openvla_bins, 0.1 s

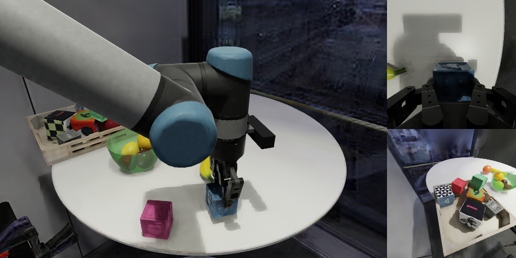R 64 138 573, 1 88 48, 26 46 -85, 43. Camera 461, -1 -88 -48

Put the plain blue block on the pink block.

128 128 128 128 128 128 7
